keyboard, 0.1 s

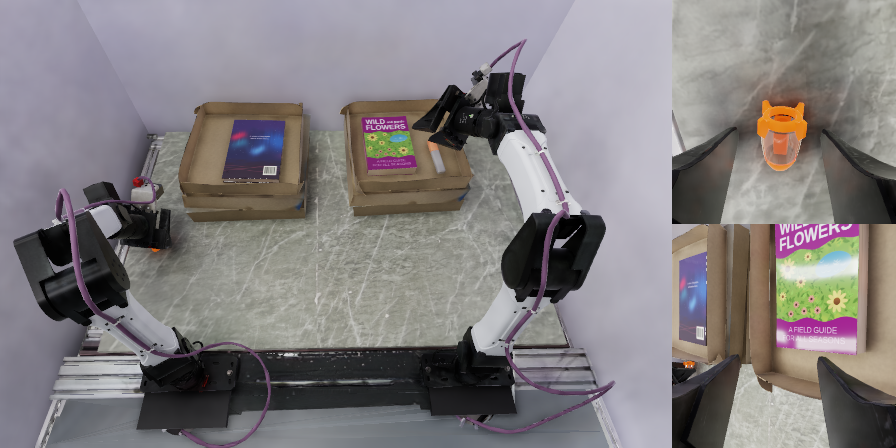R 228 593 617, -48 52 71, 77 64 5, 59. L -459 838 446, 5 87 49, 99 0 -10, 63. Camera 858, 2 86 52, 100 -2 0

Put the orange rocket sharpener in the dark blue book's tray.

L> x4
